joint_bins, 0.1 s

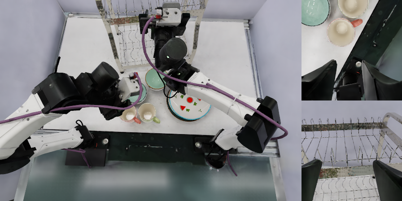R joints 51 93 74 38 45 -13, 397 -19 403, 97 6 24, 7 -100 -2, 86. L joints -53 65 79 -77 9 7, 109 123 253, 14 -45 -88, -89 -45 9, 44. Camera -38 -2 827, 30 1 -95, 4 -100 0

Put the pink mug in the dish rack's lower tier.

125 118 119 115 125 135 222 133 135 129 126 127 129 124
